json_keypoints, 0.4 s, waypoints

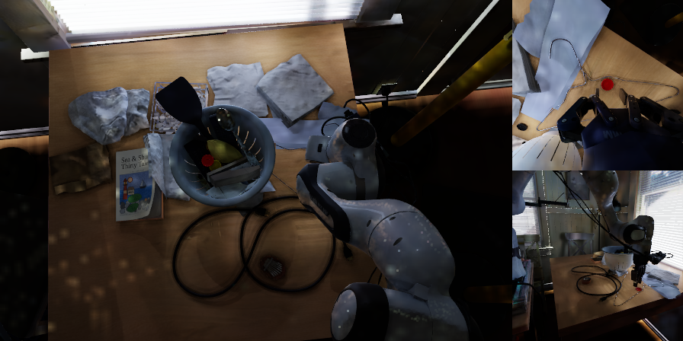R 602 -214 37, -1 1 -100, -91 -42 0, 51. Camera 343 34 1265, 24 -4 -97, -16 -99 0
{"arm": {"points": [602.6, -215.5, 156.9, 633.8, -199.2, 36.9, 569.7, -228.8, 36.9]}}

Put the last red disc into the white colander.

{"arm": {"points": [603.2, -216.3, 141.1, 634.3, -200.0, 21.1, 570.5, -229.1, 21.1]}}
